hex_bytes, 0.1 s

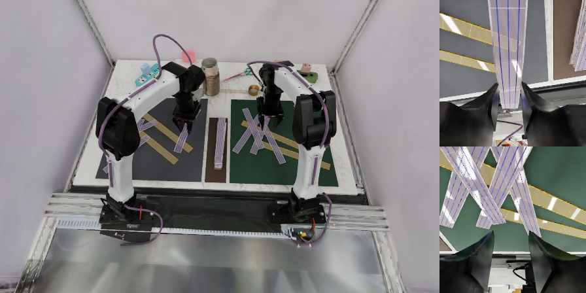R 189 787 536, 1 100 -5, 100 -1 2, 44. L -136 746 494, 1 100 0, 95 -1 -30, 27. Camera 866, -1 87 49, 100 1 0

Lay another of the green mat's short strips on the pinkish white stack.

8299618018087FD7B778F8048B981580980679CC21
